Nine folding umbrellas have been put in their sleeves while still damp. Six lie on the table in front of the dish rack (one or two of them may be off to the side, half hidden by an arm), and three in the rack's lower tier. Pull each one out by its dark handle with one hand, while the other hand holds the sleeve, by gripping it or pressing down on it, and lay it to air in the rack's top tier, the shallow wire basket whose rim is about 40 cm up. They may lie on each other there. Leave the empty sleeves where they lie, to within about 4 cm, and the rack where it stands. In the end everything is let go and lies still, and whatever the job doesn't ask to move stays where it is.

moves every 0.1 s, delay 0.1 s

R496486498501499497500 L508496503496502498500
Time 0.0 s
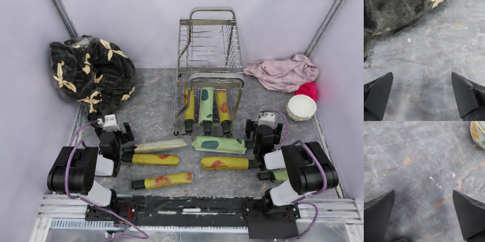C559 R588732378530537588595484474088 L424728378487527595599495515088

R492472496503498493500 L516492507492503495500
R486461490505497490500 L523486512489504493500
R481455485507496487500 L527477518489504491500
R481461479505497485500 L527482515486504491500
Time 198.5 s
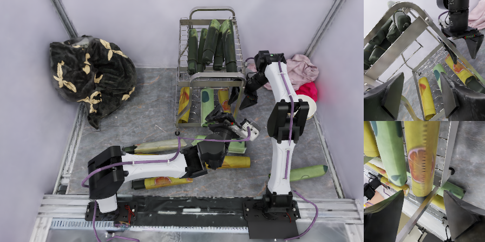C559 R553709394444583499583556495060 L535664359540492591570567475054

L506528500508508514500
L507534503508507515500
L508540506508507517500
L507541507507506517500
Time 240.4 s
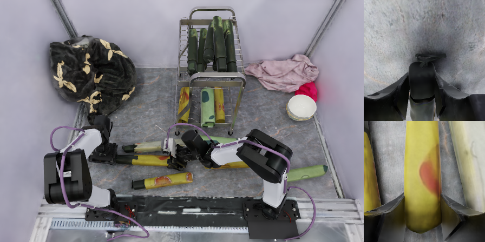C559 R480738339414552503505501600041 L419740342475597499504502600034

L441483511504502531490
L438483510504502531490
L437483509503502531490
L443484508503501528490
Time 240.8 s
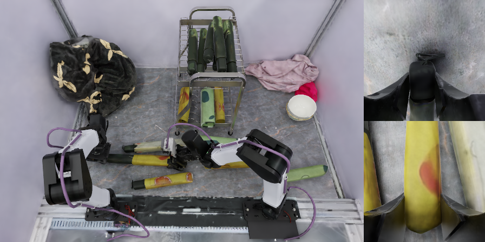C559 R480738339414552503505502600041 L407739344459591501505501600034

L443483508502501524490
L447483508501502519490
L449483508501502516490
L454484508501502515490
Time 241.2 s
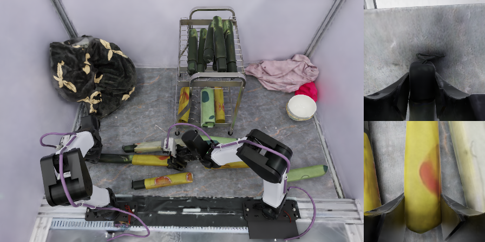C559 R480738339414552503505502600041 L396738344449586502504500600034

L463485509500502513490
L468485509500502512490
L472486510501502510490
L472484511502502510490
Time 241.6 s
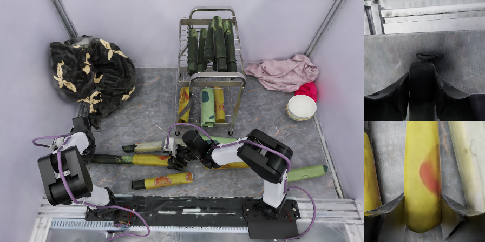C559 R480738339414552504506502600041 L389739343446584501505502600034

L473483512503501510490
L474483514504501509490
L475483516504501509490
L475483516505500508490
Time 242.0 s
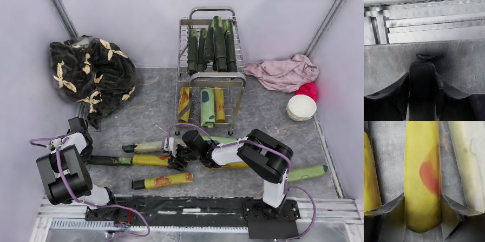C559 R480738339414552504506503600041 L386739342445583500506504600034

L478483517505500508490
L480483517505500508490
L483483517506500507490
L484483517506499507490
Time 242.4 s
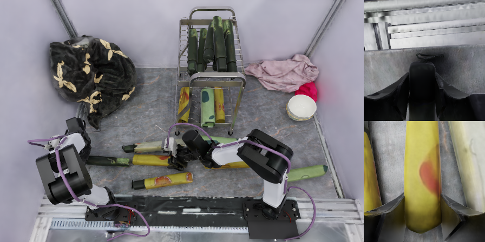C559 R480738339415552504506503600041 L384739342444583500507505600034

L484483517506499507490
L484483517506499507490
L485484517506499507490
L487485515506499506490
